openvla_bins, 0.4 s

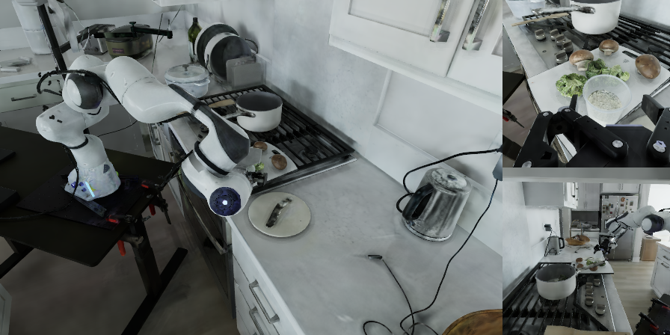R -20 15 1023, 10 -18 98, 99 8 -8, 87. Camera 744, 0 -80 -61

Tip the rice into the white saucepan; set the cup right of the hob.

130 136 146 130 127 127 255
